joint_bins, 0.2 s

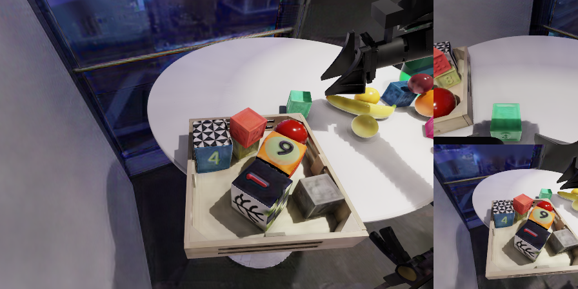R joints -4 137 117 -18 -52 -31, 601 80 94, 54 75 -39, 81 -59 -2, 73. Camera 279 527 380, 63 -26 -73, -40 -92 -2

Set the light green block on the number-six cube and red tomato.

134 144 150 129 133 134 251
